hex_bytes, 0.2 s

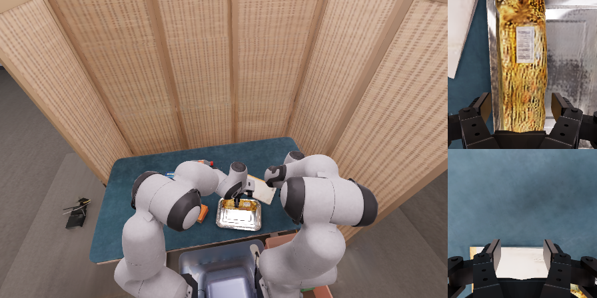R 311 1021 559, -1 100 -2, -44 -2 -90, 45. L 49 1055 526, 0 100 -1, -11 -1 -99, 63. Camera 1131, -2 75 66, 100 3 0

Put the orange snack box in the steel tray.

5EB9D78138008008006F25CC813704802809869409
